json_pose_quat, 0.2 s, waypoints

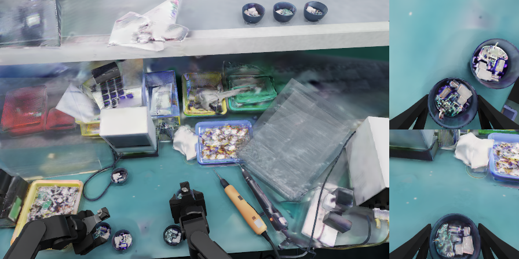R 436 25 37, 80 15 -58, 18 -98 0, 61. L 335 290 37, 17 -38 -91, -91 -42 0, 61. Camera 111 13 940, 54 -4 -84, -7 -100 0
{"right": {"position": [0.436, 0.025, 0.037], "rotation": [0.041, -0.885, -0.080, -0.458], "gripper": 0.061}, "left": {"position": [0.335, 0.290, 0.037], "rotation": [0.116, 0.824, -0.525, 0.179], "gripper": 0.061}}

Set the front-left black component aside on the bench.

{"right": {"position": [0.436, 0.025, 0.040], "gripper": 0.047}, "left": {"rotation": [0.116, 0.824, -0.525, 0.180], "gripper": 0.047}}
